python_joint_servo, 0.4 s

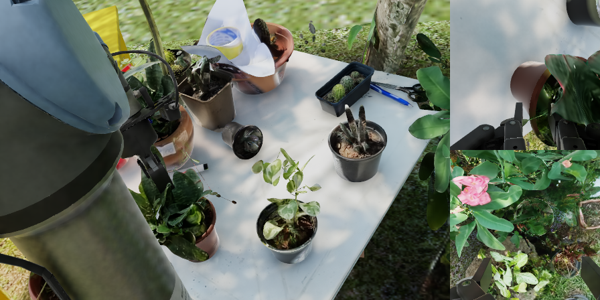R joints -73 -54 -112 -77 81 14, 374 -376 420, 46 -3 -89, -2 -100 3, 88. L joints -52 -99 -114 -84 83 78, 384 398 98, -30 -37 -88, -55 -68 48, 28. Camera 0 0 713, 59 39 -71, 32 -92 -24
right.servo_j([-1.280, -0.950, -1.954, -1.349, 1.409, 0.248])
right.gripper.move(0.088)
left.servo_j([-0.910, -1.732, -1.992, -1.469, 1.457, 1.356])
left.gripper.move(0.028)

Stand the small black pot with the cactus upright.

left.servo_j([-0.906, -1.726, -1.952, -1.517, 1.459, 1.359])
